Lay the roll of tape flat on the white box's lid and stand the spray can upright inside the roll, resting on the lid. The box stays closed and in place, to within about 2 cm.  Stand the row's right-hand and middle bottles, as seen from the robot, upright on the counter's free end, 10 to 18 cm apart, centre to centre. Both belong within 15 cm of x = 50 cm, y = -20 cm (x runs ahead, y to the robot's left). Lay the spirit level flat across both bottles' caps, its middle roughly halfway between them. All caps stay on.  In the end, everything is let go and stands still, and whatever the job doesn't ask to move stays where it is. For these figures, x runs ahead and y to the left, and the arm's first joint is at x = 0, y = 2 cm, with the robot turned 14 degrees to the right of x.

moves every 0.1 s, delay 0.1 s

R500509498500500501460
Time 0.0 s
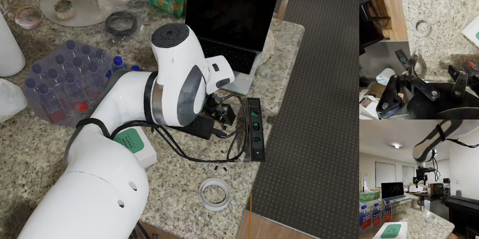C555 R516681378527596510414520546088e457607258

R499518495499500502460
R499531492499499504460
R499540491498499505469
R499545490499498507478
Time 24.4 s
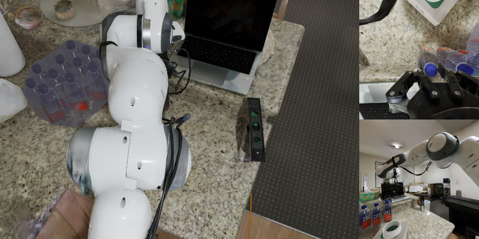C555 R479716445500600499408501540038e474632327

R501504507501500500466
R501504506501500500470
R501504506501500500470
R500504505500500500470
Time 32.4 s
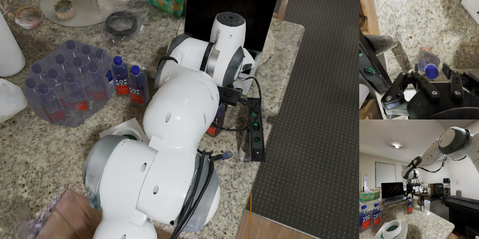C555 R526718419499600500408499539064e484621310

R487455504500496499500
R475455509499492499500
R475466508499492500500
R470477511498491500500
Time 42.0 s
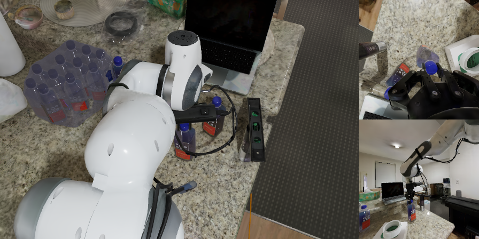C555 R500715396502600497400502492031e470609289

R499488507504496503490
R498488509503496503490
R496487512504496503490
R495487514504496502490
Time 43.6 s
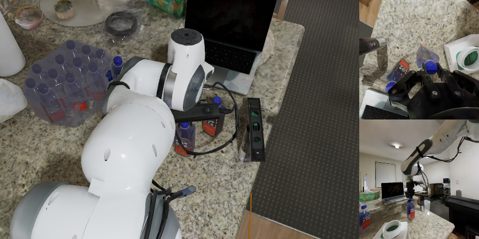C555 R500711397500600501401500489031e469608287

hold
hold
hold
hold
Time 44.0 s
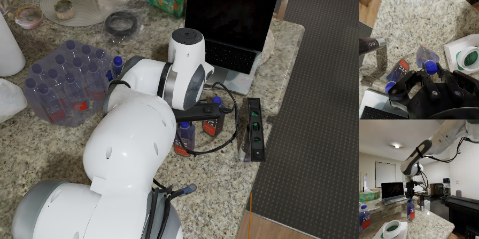C555 R500712398500600500401500489031e470608288

hold
R500504502
R500508504
R501511505
R501514505
R502514506
R502513506
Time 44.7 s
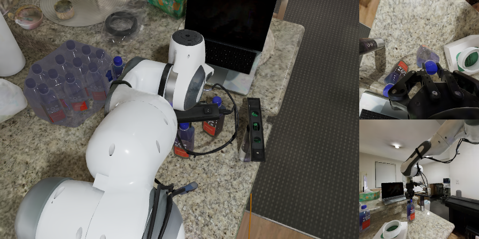C555 R500714397499600499401499488031e470609289

R502509506
R502506505
R502503505502500498533
R502501504502500498533
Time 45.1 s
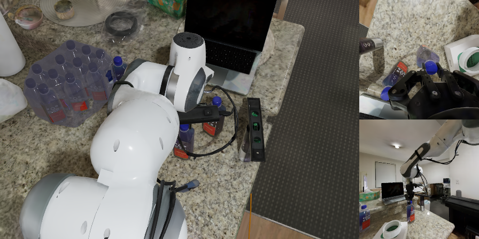C555 R500717398498600498401498488031e471609290

R502500504502500498533
R502500504502500498525
R502498503502500498516
R502497502501500498508
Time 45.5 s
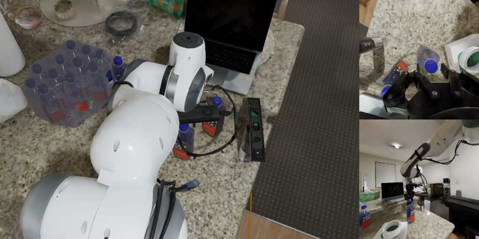C555 R500716399499600499401498488060e471609290

R503482502501501498508
R503467501501501498508
R516461495500503498505
R528459488500505499500
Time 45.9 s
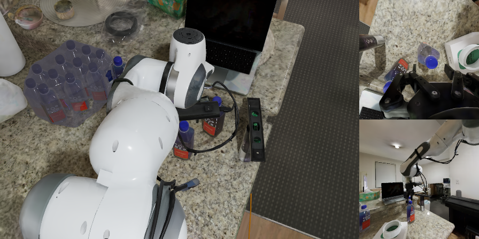C555 R501713400499600500401499488072e471609290

R540470483500506499500
R547481480500506499500
R548490480499505500500
R547496481499504500500
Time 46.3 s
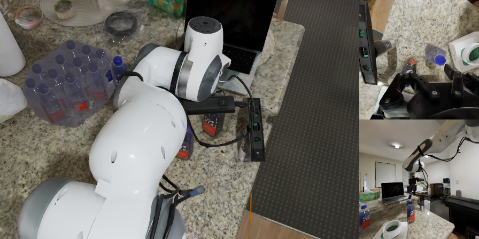C555 R512704397500600501400500494072e471608287

R546497482499504500500
R545498484499503500500
R546500485499503500500
R547501487499503500500
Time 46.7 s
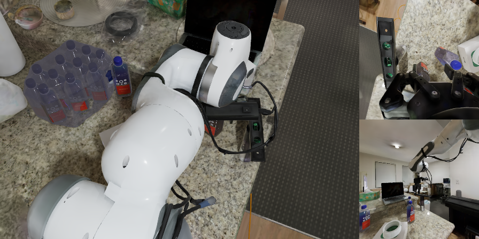C555 R526703392500600501400500499072e473608287

R548502487498504500500
R545502488498503500500
R534502492
R529501493498502500500
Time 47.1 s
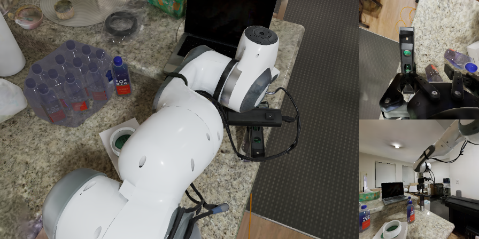C555 R539703388500600501400500504072e477609288

R525501494
R523501494
R522501494499501500500
R518501495
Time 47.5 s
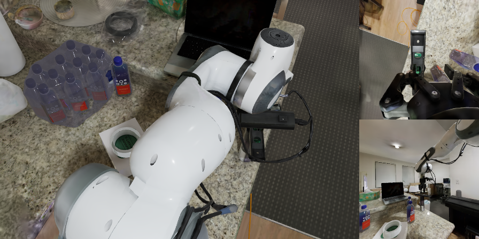C555 R546703387500600501400500506072e479610289

R515501495
R513501496
R512500496
R512500496499501500500
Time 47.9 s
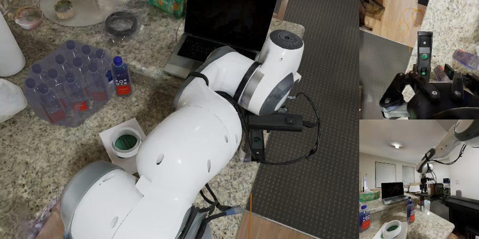C555 R550703386500600501400500507072e481610290

R512501496
R510501496
R507501497
R504501498
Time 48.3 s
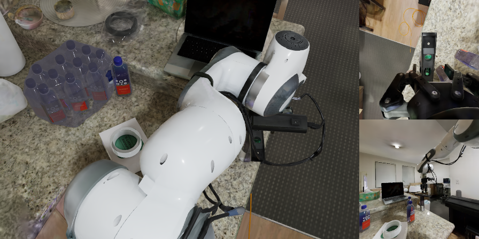C555 R553703385500600501400500508072e481611290

R503501498
R502501498
R502501498
hold
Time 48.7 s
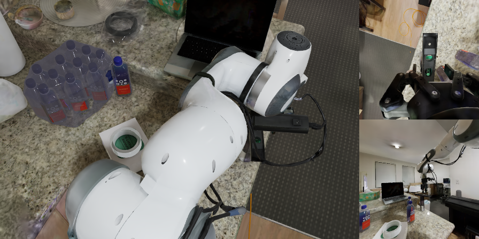C555 R554703384500600501400500508072e482611291

hold
hold
hold
hold
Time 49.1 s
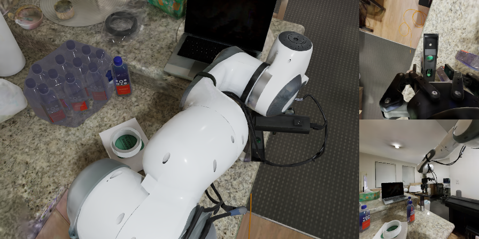C555 R554703384500600500400500508072e482611291

hold
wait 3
R500508499
R500517499
R500525499
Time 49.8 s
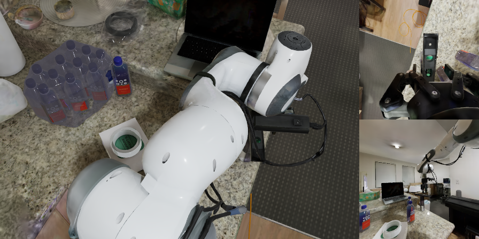C555 R554704384500600500400500507072e482611291

R500532499
R500531499
R499527499
R499517499501500498460
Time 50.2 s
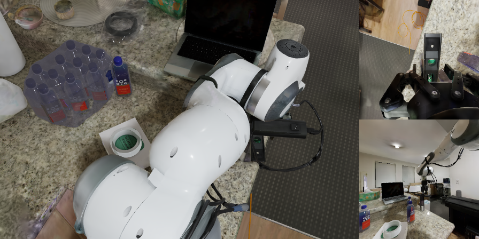C555 R554711384498600499400499508072e484612293

R499509499501500498460
R500504499502500498460
R500503499502500498460
R500503499502500498460
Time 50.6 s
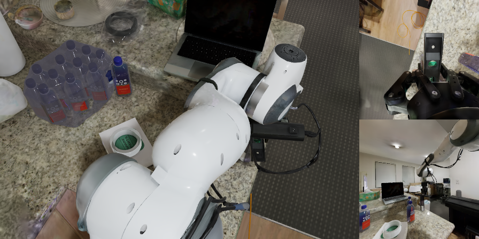C555 R554714384498600498400498507050e484613294

R500503499502500498460
R499503498501500498460
R498503496501500499460
R498503496
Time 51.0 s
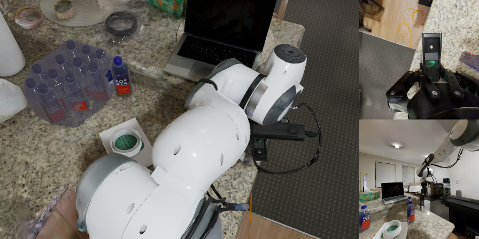C555 R554714385499600500400499507040e484613294

R498502496
R498502496
R499502497
R499489498
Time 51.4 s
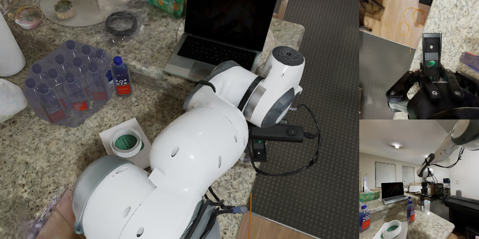C555 R554714384500600501400500507040e483612293

R499475499499501500490
R490468503499509500490
R480462508499517500490
R469465514499522500490
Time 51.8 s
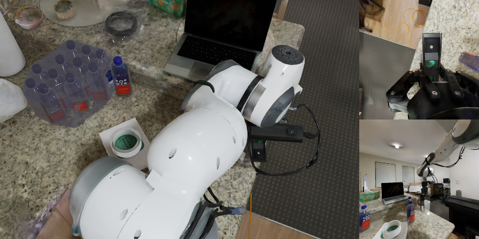C555 R553712384500600500401500510040e482611292

R461471519499523500490
R457480520499523500490
R457486520499523501490
R457491518499523501490
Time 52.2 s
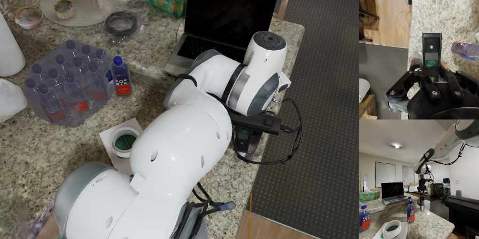C555 R543706388501600500404500528040e479610290

R457492516499522501490
R457492515499522500490
R457492516500522500490
R457492517500521500490
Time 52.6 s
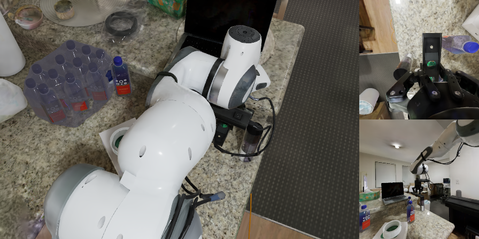C555 R529708394500600499413500549040e476610291

R460492516500520499490
R471491513501516499490
R477492512501514499490
R481492511501513499490
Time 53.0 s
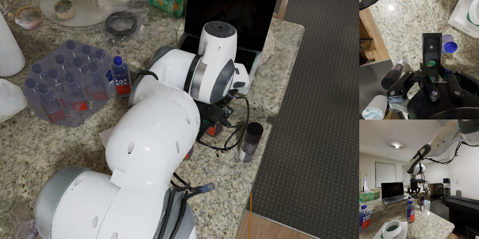C555 R518708398499600499421500561040e474610291

R483492511501512499490
R484492511501511499490
R487492510501509499490
R489492509501508500490
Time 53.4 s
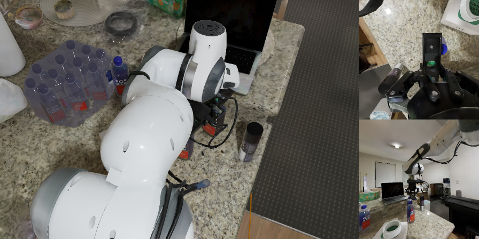C555 R512709400500600499428501569040e473610291

R491492509501507500490
R491492509501507500490
R490492510501507500490
R490493510501507500490
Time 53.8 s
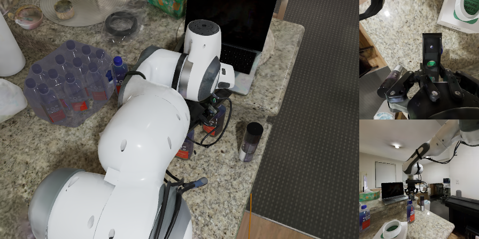C555 R509709401500600498431501572040e473610292

R492493510501505500490
R495492509501504500490
R498492508501503500490
R499492508501503500490
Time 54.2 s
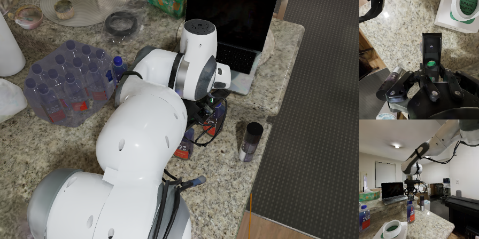C555 R507710401500600498433501574040e472610292

R499492508501503500490
R499492508501503500490
R499492507
R500493506
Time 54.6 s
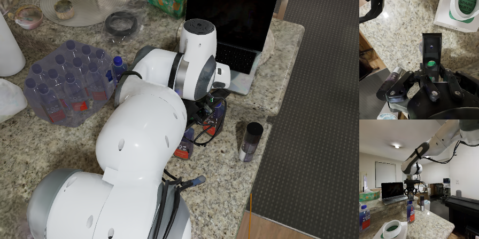C555 R507709402500600499434501575040e472610292

R501494505
R501497502
hold
hold
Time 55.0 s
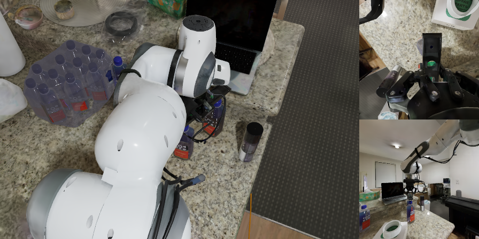C555 R507707403500600500435500576040e472610292

R500502498
hold
hold
hold
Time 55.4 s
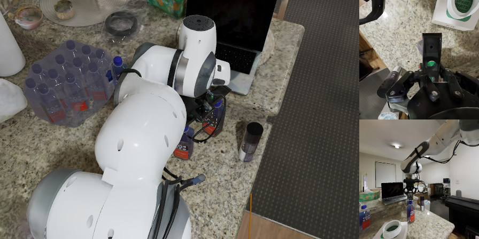C555 R507707403500600500435500576040e472610292

hold
hold
hold
hold
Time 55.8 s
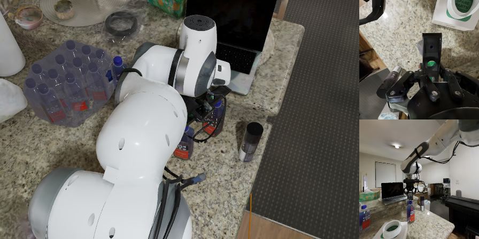C555 R507708403500600499435500576040e473610292

hold
R500503501
R501507501
R501510502501501500490
R501513503
R501514504
R501514505
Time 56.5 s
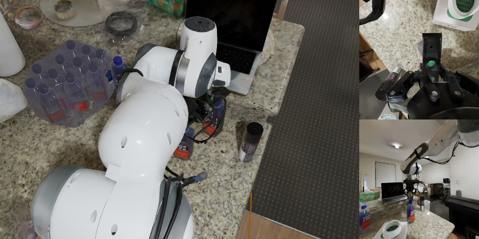C555 R507710403499600498435501576040e473610293

R501511504
R501507503
R501503502502501499531
R501502501502501499531
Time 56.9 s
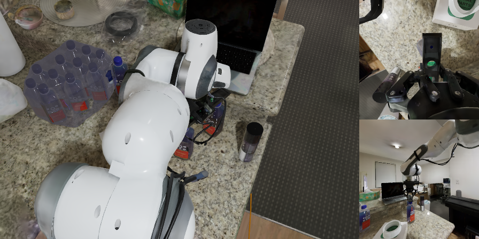C555 R507712404499600498435501576040e474611295

R501502501502501499531
R500502501502501499524
R500500502502501499516
R500498502502501499507
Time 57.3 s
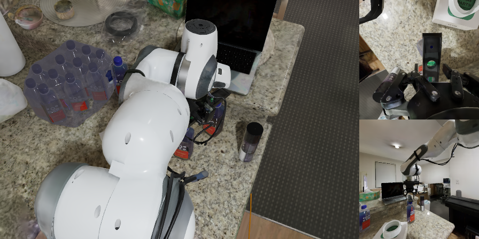C555 R507712404499600498435501576068e474611295

R501483501501501499515
R502468500501501499515
R515464495501501499512
R528466489
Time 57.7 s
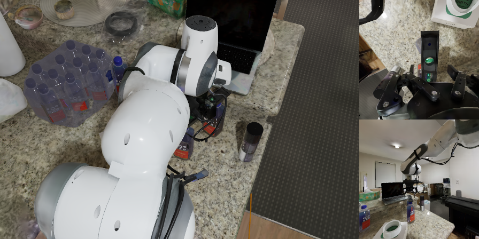C555 R508708405499600499435500576085e474611294

R526477488
R533489485
R536498485
R541503484499497500500
